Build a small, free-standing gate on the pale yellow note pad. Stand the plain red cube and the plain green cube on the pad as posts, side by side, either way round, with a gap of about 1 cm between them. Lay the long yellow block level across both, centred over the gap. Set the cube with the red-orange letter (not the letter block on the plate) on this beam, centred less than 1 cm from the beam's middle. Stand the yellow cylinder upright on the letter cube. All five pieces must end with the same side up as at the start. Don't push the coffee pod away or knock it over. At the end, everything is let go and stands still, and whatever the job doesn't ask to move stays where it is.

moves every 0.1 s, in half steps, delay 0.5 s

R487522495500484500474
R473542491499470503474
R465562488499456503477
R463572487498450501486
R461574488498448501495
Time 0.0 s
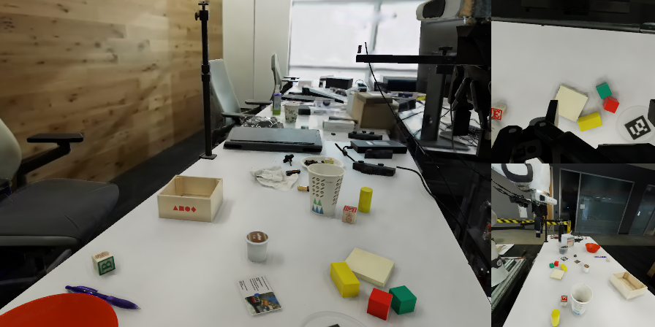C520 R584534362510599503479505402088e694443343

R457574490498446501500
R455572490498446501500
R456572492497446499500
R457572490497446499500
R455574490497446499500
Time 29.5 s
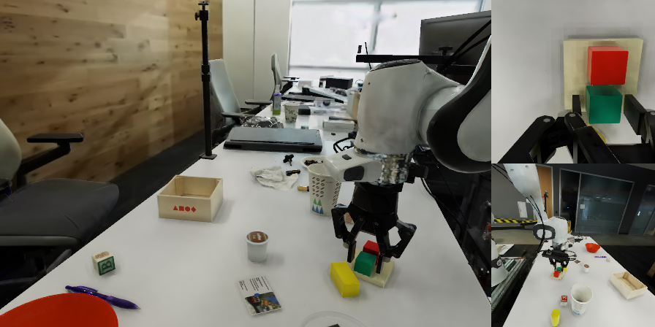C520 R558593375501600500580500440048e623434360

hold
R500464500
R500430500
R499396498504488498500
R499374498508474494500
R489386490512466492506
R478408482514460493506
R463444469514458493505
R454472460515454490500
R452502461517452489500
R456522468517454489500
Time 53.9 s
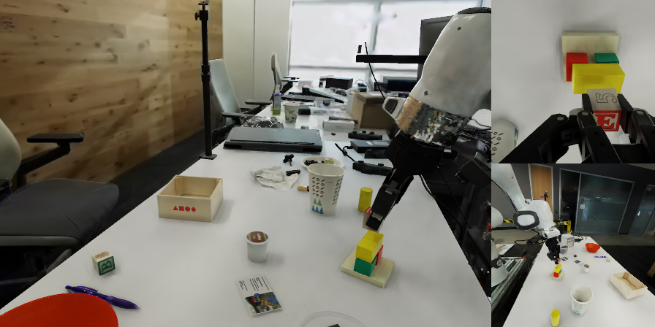C520 R561573378479596516440500420029e651430344

R500518500
R501522497
R498524496
R498524496
R498520496
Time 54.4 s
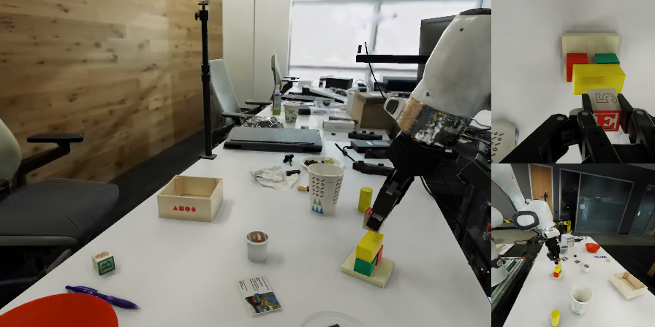C520 R561573378478596517440501420029e650430344

R496514497
R496508497
R495502498
R495500498
R496500500
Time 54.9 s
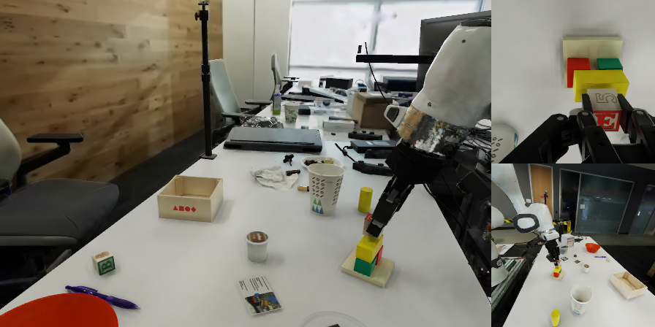C520 R562576378478596518440501420029e646430344

R496500500
R496500500
R496500500
hold
hold
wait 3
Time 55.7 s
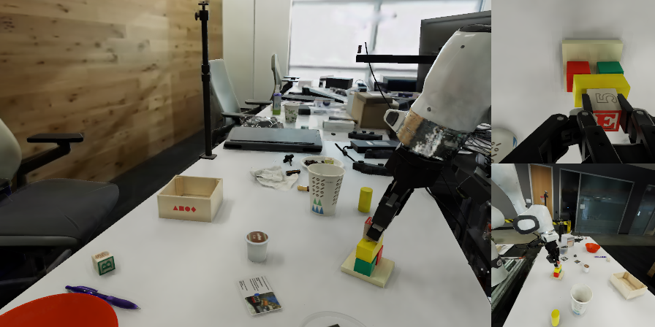C520 R562578378478596517440501420029e644430345

hold
R501500502500500500540
R500500500500500500540
R500500500500500500540
R500500500500500500540
R500500500500500500536
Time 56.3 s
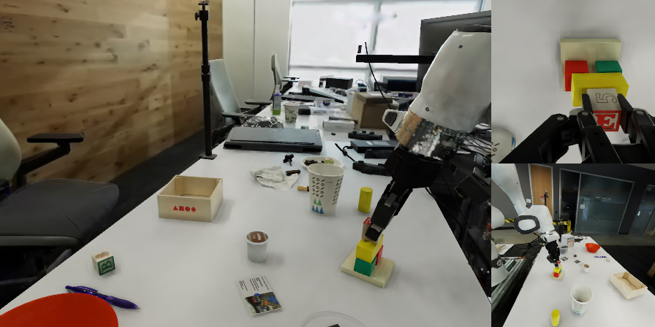C520 R561578378478596517440500420029e643430346

R500500500500500500527
R500500500500500500519
R500500500500500500510
hold
hold
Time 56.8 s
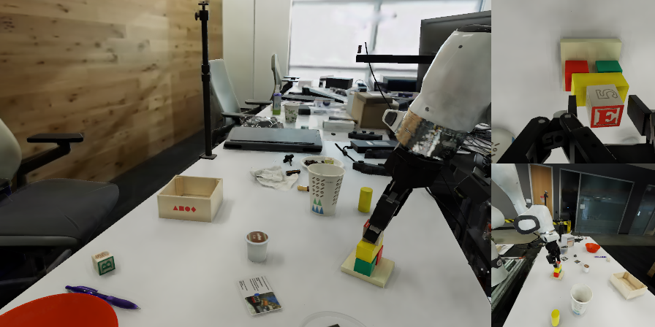C520 R561578378478596517440500420055e643430346

hold
hold
hold
hold
hold
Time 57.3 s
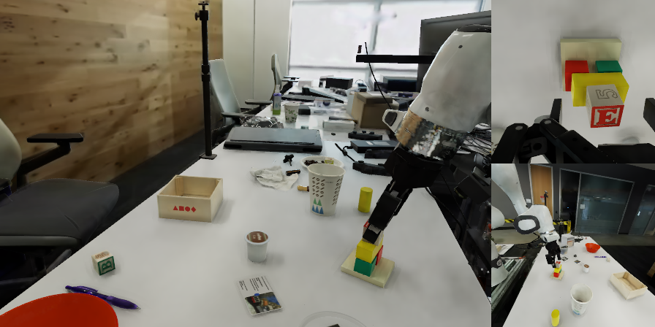C520 R561578378478596517440500420082e644430346

hold
R503466505
R503432512
R513426536499498498500
R521428557499494498500
R531448574497492495488
R537468580494488492488
R537484580491486491491
R533492577489486490500
R530496576488484488500
R527500578489484487500
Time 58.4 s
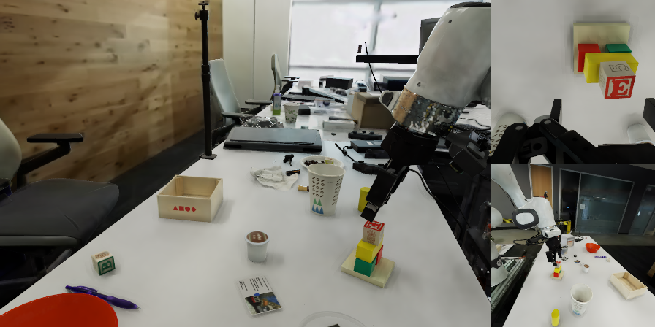C520 R562570383479596516440500420082e653430346

R524502582489484486500
R525506584489484486500
R525508588489484486500
R525510588490484485500
R525512588490484485500
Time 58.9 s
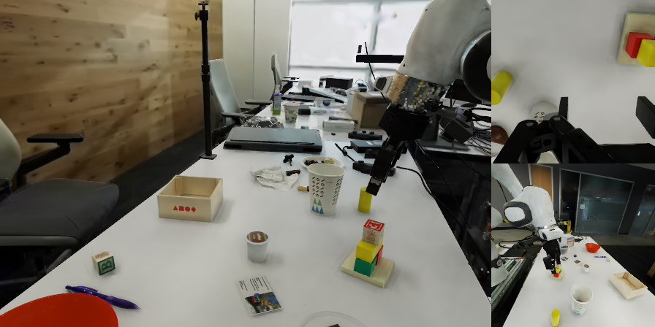C520 R569566402484598512446501416070e657430350

R525514588490484485500
R516514561492486488500
R515518555492488488500
R512522548493488490500
R513522545493488490500
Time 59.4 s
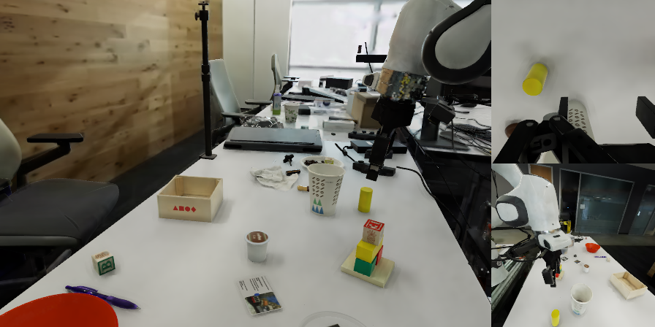C520 R574566417489599507452501412070e653430356

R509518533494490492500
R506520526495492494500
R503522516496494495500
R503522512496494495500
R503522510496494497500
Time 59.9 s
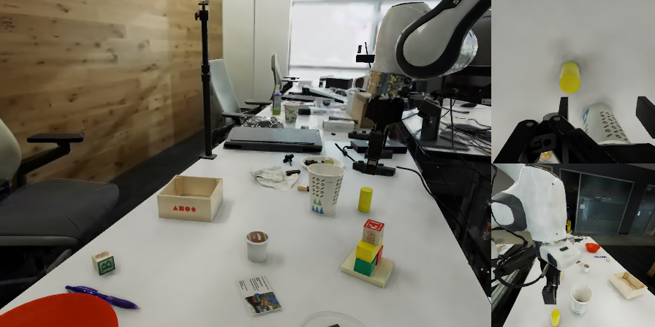C520 R579568432496600503458501409070e645430364

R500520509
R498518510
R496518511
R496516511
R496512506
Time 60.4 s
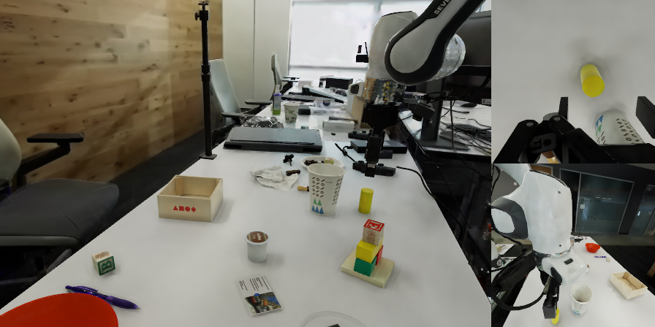C520 R580572437500600501461501408070e640431369

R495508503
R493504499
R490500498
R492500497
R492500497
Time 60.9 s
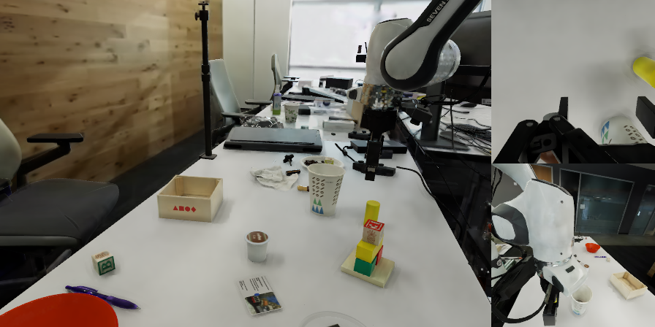C520 R581575439501600501462501408070e637432371

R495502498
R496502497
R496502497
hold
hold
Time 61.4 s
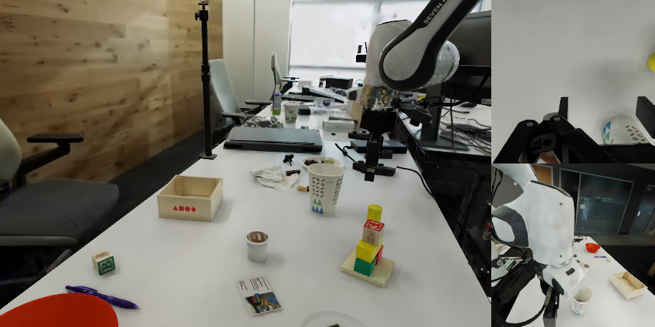C520 R581576439501600500462501407070e637432372

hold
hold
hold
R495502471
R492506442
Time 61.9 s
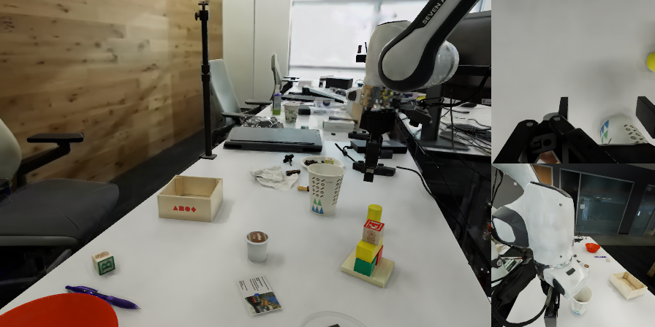C520 R581576439500600500463500407070e636432372

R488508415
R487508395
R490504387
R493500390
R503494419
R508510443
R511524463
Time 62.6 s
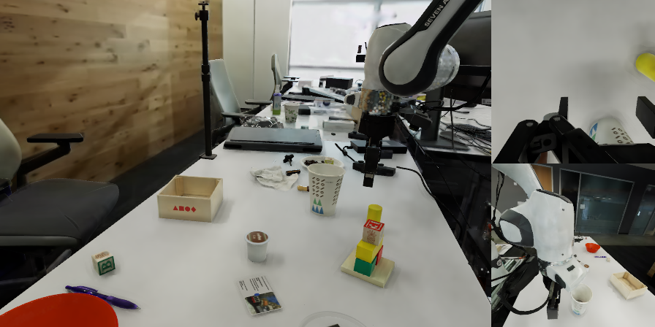C520 R578578433500600499464499407070e636432371

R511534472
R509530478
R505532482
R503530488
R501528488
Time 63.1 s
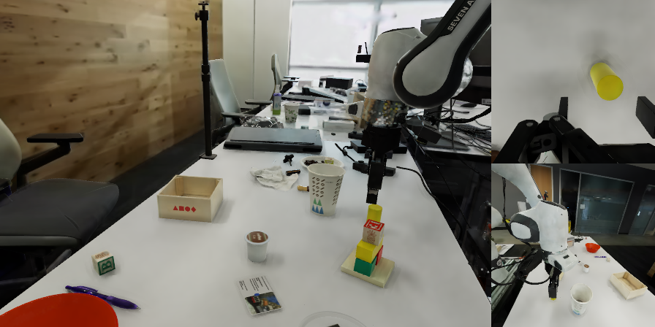C520 R575580418500600499464499407070e638431367

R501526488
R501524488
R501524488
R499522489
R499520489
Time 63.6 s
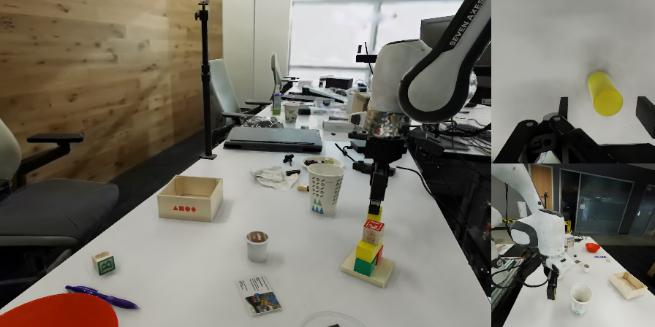C520 R577586416500600500464500407070e634432369

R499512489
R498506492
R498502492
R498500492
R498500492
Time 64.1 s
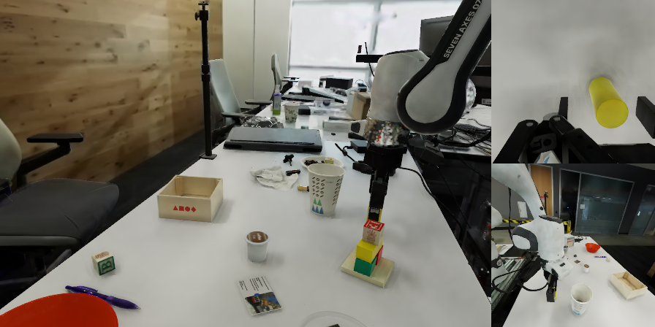C520 R577590416500600500463500407070e630434371

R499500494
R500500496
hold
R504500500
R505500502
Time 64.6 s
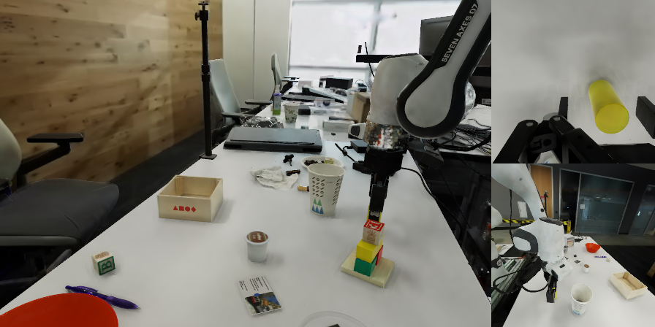C520 R577591415500600500463500407070e628434372

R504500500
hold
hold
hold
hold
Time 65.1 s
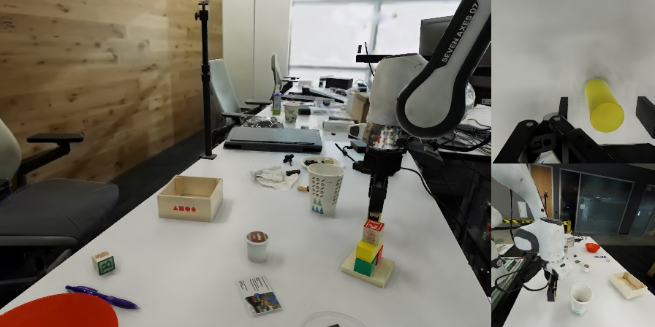C520 R576591414500600500463500407070e628434372

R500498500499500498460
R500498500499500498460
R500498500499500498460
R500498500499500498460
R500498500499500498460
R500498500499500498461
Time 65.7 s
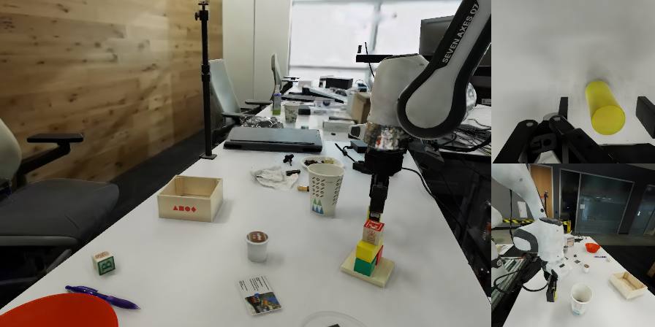C520 R577592414500600500463500407070e628434372

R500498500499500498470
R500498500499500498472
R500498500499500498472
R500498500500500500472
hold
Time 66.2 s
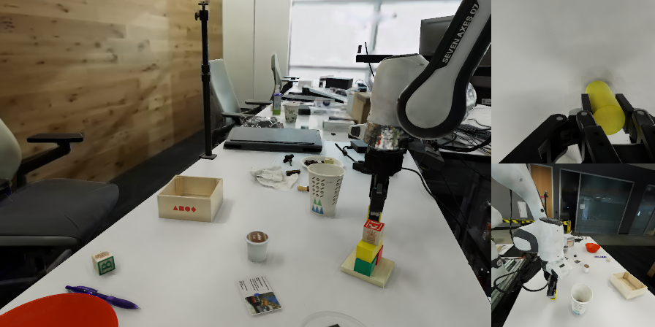C520 R577591414500600500463500407030e628434372

hold
hold
hold
R498464501
R498430501
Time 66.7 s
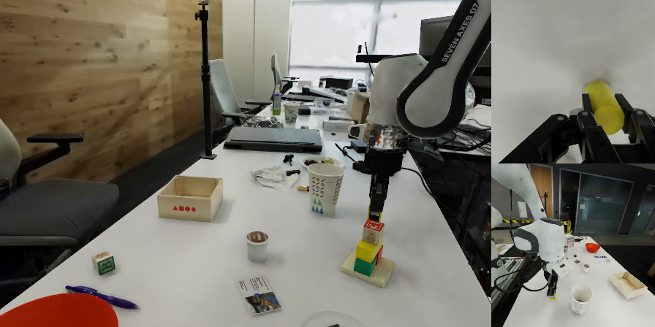C520 R577591414501600499462500407029e629434371

R500398500500484500490
R503378501501470502490
R501372493501458502490
R501374484502452504490
R492390461499448503490
R482406440499446503490
R474434428499444503490
R471458425499444503490
